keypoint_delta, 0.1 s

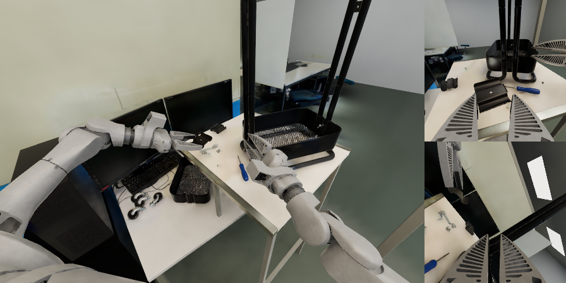R 103 368 518, -28 -6 96, 49 -87 9, 21. L -109 406 580, 80 46 39, 41 6 -91, 72. Base. Head 13 36. Camera 547, -5 58 82, 100 9 0

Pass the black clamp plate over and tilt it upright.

R474510508484497493468499490 L494496494498500496510498489 B500500500
